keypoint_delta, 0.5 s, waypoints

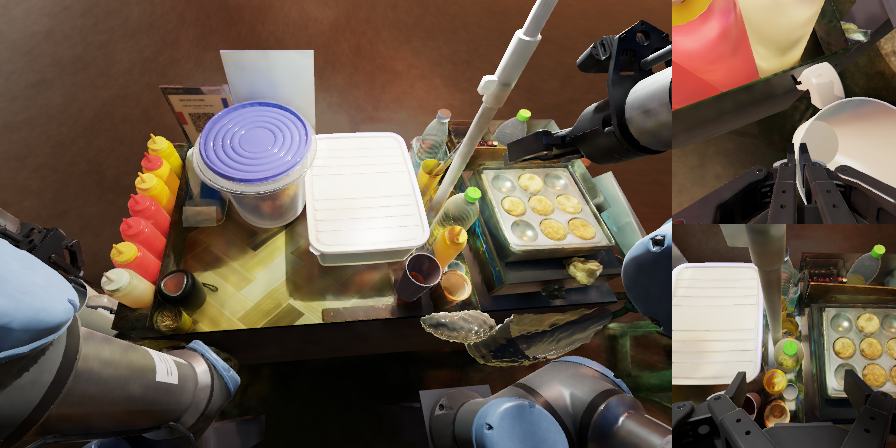R 324 345 329, -3 88 48, 100 -1 10, 88. L -525 650 220, 26 95 -16, -28 -8 -96, 6. Camera 758, 3 86 51, 100 -4 0

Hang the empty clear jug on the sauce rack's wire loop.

L500507500502500505499499494
